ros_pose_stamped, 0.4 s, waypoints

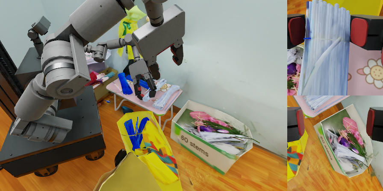R 555 -288 782, 41 37 -84, 90 1 44, 106. L 541 -67 416, -4 -73 -68, -54 59 -60, 41. Camera 226 -847 1138, 27 72 -64, 94 -35 0
right_pose: {position: {x: 0.5547, y: -0.2878, z: 0.7825}, orientation: {x: 0.641, y: 0.712, z: 0.286, w: 0.027}}
right_gripper: {position: 0.1060}
left_pose: {position: {x: 0.5413, y: -0.0675, z: 0.4164}, orientation: {x: 0.249, y: -0.883, z: 0.376, w: 0.129}}
left_gripper: {position: 0.0410}

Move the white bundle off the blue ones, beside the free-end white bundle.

right_pose: {position: {x: 0.5561, y: -0.2887, z: 0.7851}, orientation: {x: 0.640, y: 0.712, z: 0.288, w: 0.028}}
left_pose: {position: {x: 0.5397, y: -0.0744, z: 0.3934}, orientation: {x: 0.234, y: -0.883, z: 0.385, w: 0.132}}
left_gripper: {position: 0.0312}
